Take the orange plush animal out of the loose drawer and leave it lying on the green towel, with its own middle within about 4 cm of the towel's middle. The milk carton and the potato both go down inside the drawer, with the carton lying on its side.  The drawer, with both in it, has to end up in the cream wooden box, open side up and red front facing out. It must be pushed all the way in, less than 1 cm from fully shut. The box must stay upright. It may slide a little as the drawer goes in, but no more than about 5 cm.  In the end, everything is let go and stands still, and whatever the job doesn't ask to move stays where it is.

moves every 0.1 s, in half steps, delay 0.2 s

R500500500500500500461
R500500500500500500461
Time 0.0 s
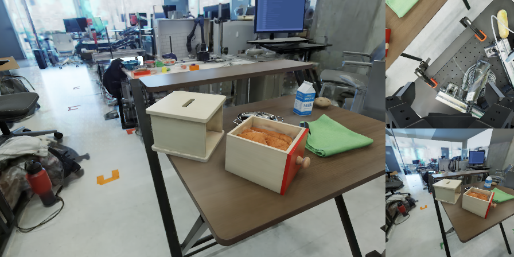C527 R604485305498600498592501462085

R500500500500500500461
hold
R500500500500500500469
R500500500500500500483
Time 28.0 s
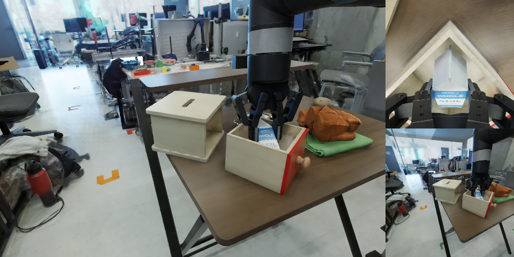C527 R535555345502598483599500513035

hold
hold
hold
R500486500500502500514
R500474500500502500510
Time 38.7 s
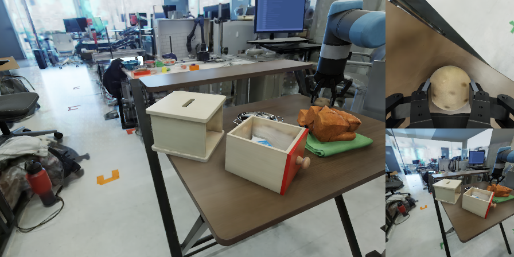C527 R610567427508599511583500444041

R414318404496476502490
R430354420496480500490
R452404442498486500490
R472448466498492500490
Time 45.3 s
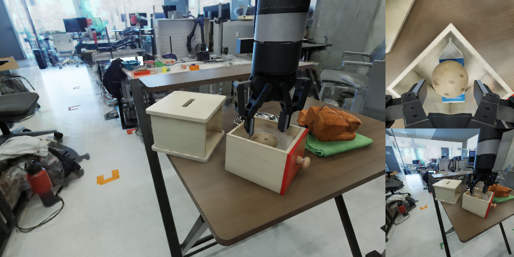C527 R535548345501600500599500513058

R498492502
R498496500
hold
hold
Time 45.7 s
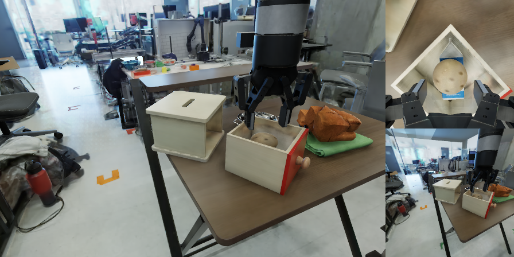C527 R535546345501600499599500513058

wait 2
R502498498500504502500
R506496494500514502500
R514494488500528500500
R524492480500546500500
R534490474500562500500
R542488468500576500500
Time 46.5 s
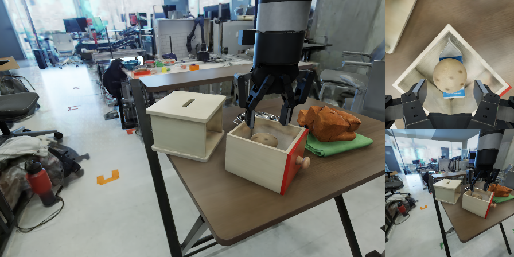C527 R535545344500600500600500508058

R546488462500584500500
R548488460500588500500
R548490460500586500500
R544492462500580500500
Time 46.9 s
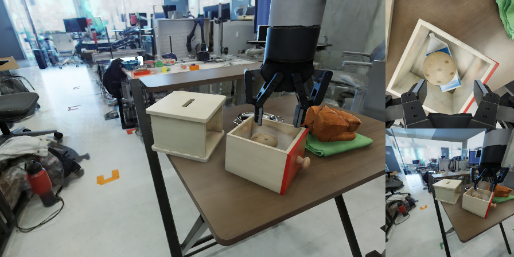C527 R540543340500600500597500475058

R538494466500568500500
R530496474500552500500
R520500482500534500500
R514502488500520500500
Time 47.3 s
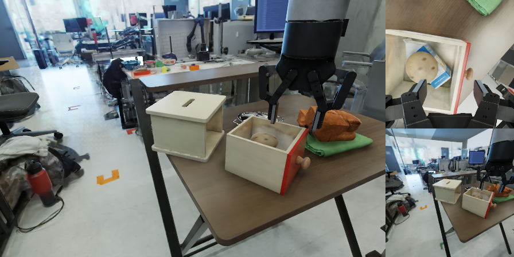C527 R544542336500600500585500448058

R508502494500510500500
R506504496
R504504498
R504504498
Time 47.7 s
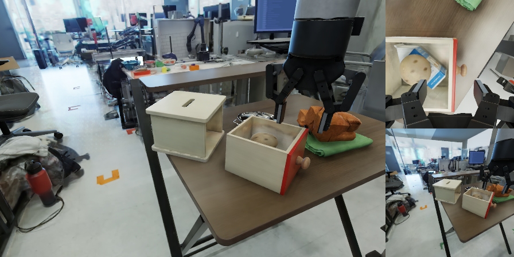C527 R545541335500600500579500439058

R504504498
hold
hold
hold
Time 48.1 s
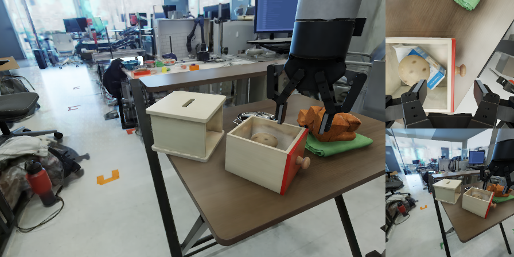C527 R546542334500600500579500439058

hold
hold
R498498500500500500469
R498498500500500500469
R498498500500500500469
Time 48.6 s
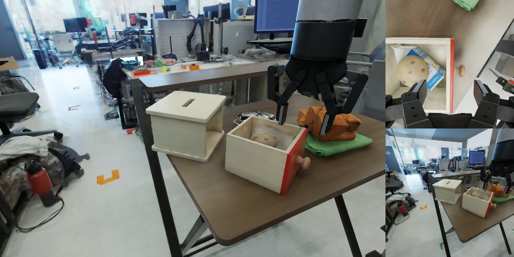C527 R546542334500600500579500438058

hold
R500498502500500500478
R498498502500500500492
hold
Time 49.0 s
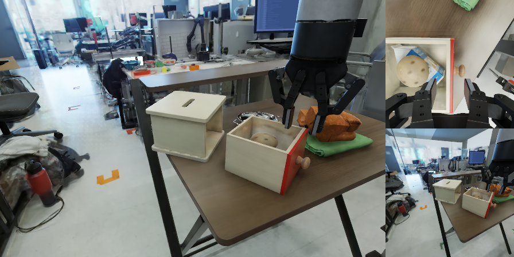C527 R546542334500600500579500438031

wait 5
R500526500
R500572500
R500596498
R502588498
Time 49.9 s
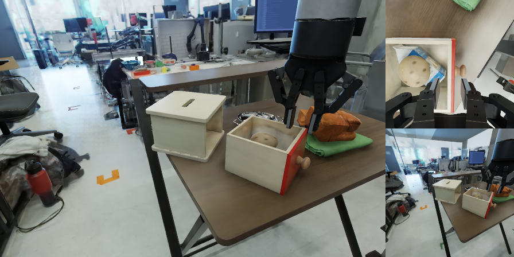C527 R546542335500600501579500438027

R502566496
R502540496
R502524496
R502514496
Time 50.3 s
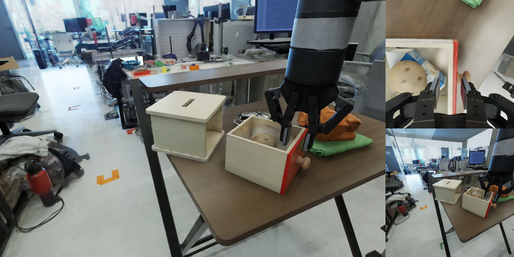C527 R546551335500600501579501438027

R502510496
R502504496
hold
hold
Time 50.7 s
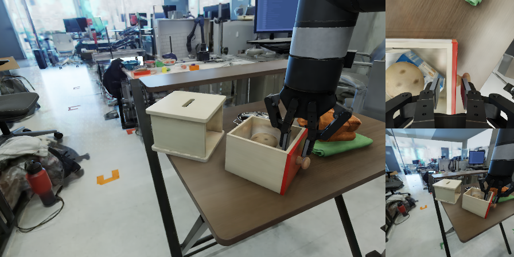C527 R546553335500600500579500438027

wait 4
R500496502
R498496502
R498498502
hold
hold
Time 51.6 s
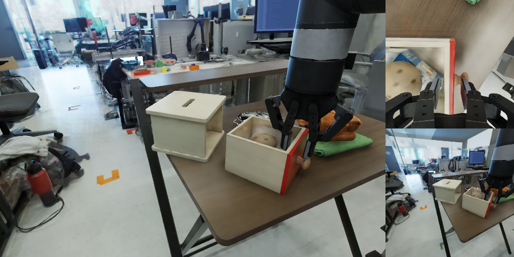C527 R546554334500600500579500438027

R500498502500502500473
R500498502500502500473
R500498502500502500473
hold
R500500500500500500481
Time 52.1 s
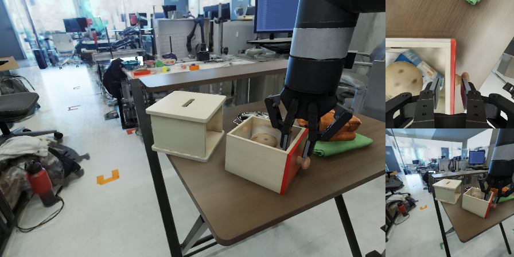C527 R546553334500600500578500438019

R500500500500500500488
R500500500500500500488
R500490500500500500488
R500480500
R500480500
R500484500
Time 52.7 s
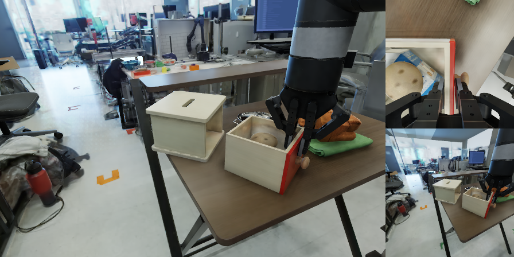C527 R546553334500600500578500438012

R500490500
R500494500
hold
hold
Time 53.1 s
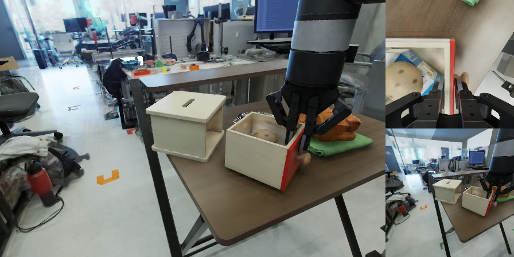C527 R546551334500600500578500438012

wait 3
R498502510500494500490
R492502536500480500490
R484500568500464500490
R478502596500448500490
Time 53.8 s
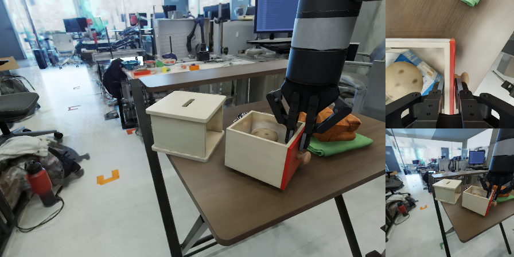C527 R546550335500600500579500438012

R479504608500442500490
R482506596500448500490
R488506568498462500490
R494508542498478500490
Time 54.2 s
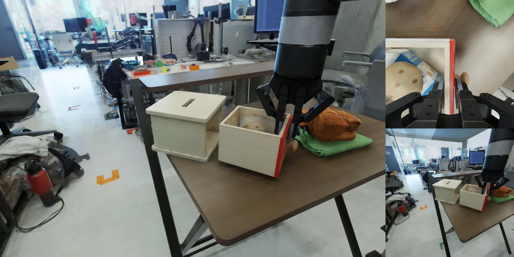C527 R543550345500600501589501454012

R498508522498488500490
R500508510
R502508504
R502508502
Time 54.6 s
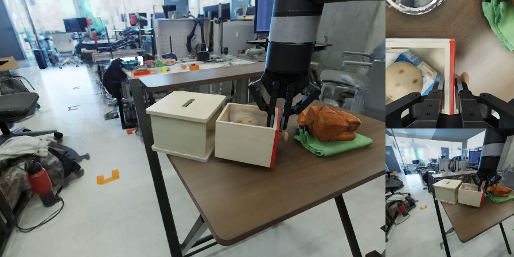C527 R542550351499600501594501465012

R502508500
R502506500
hold
hold
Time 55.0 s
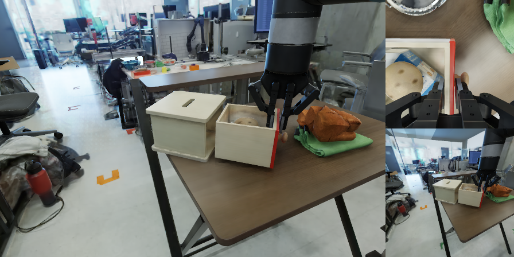C527 R542550352499600500594501466012

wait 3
R488498508
R466496524
R454496534
R458498528
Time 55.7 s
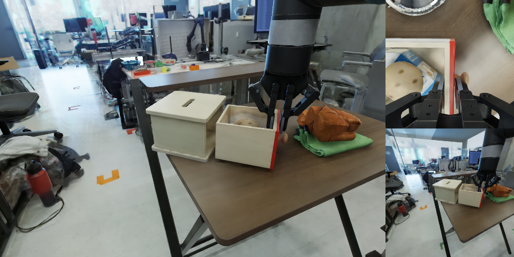C527 R542551352499600500594501466012

R468498520
R480500510
R488500504
R492500502
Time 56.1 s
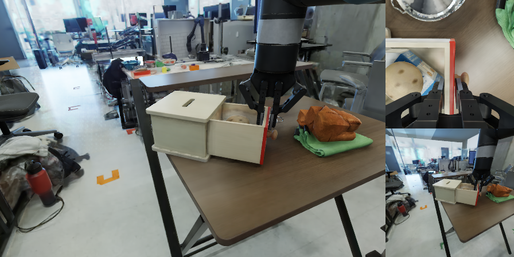C527 R538550355499600500594501465012

R496500500
hold
hold
hold
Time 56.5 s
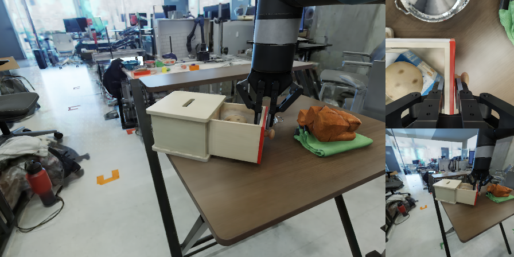C527 R537550356499600500594501466012

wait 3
R474500510500502500490
R424502526500508500490
R396504532500510500490
R408504528500508500490
R432502518500506500490
R462502510
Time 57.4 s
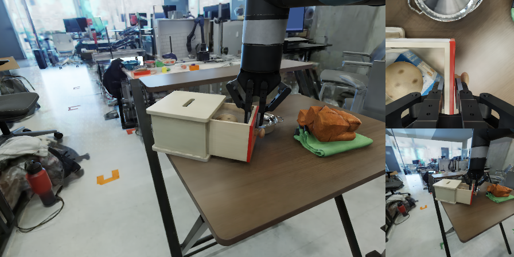C527 R530551358499600500593501464012

R480500506
R492500502
R496500502
hold
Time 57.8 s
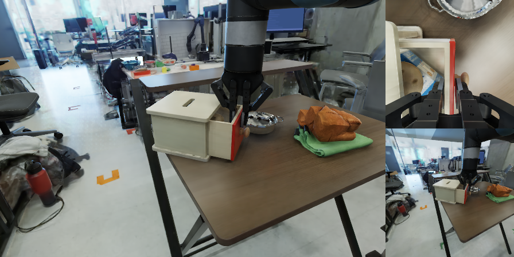C527 R524551360499600500593501462012

hold
hold
hold
R502488500500500500514
R502476500500500500510
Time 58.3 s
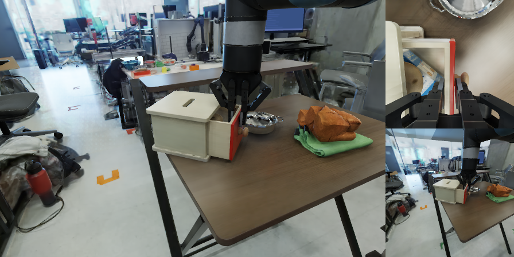C527 R523551360499600500592501462012

R502464500500500500510
R500454500500500500510
R500458502500500500509
R504460500506500512500
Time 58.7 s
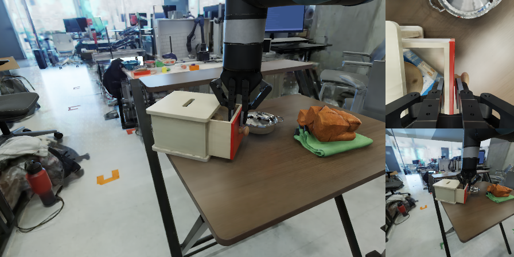C527 R523550360500600500592500462018

R508460498512500524500
R510460498516500536500
R514460496518500544500
R516458496520500548500
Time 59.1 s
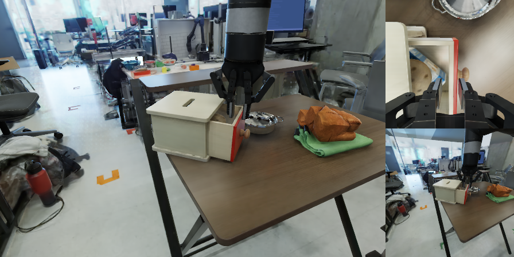C527 R523545360496600501592504462022

R516458496520500550500
R518458494522500550500
R518458494522500550500
R514466496516500538500
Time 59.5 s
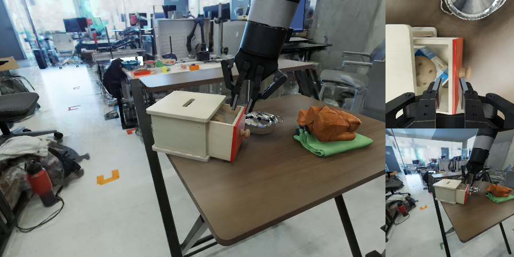C527 R525541359475596510589527463022

R510474496512500526500
R508482498508500514500
R506488498504500508500
R504490500
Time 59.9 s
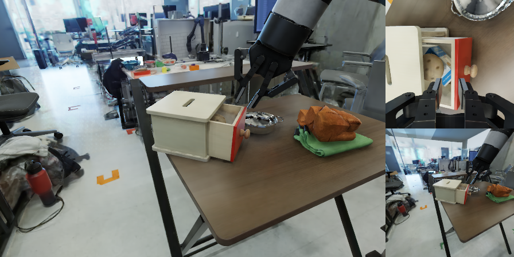C527 R526538359462591515584541465022

R504492500
R504494500
R502496500
hold
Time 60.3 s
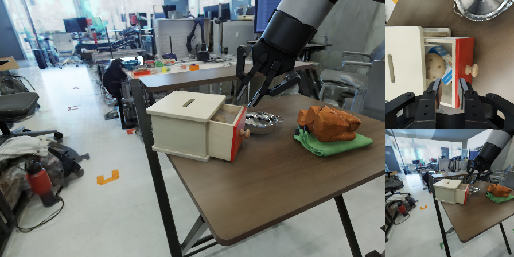C527 R527537358460590516583544466022

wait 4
R516534498
R554600486
R590662466
R600674458
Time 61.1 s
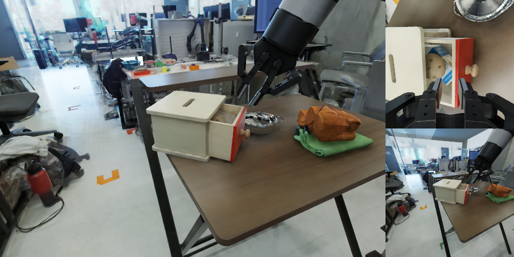C527 R527537358459590517583544466022

R582640462
R556594470
R532554480
R516530488
